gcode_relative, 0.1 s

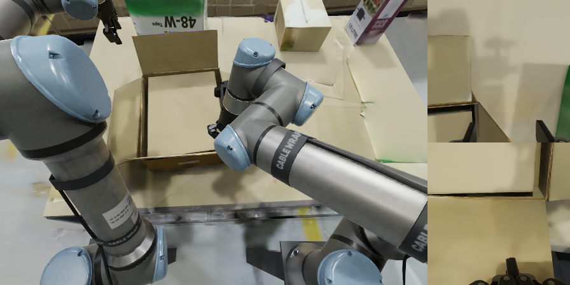R 348 -39 306, -19 15 -97, 12 -98 -17, 0. L 776 360 358, 24 3 -97, 96 13 24, 64. Camera 64 -4 900, 44 0 -90, 1 -100 1

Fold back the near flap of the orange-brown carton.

T1 G91 G1 X-5.0 Y-0.1 Z-3.0 A-0.1 B-0.1 C0.0 S0.4
T2 G91 G1 X0.1 Y-2.4 Z-0.4
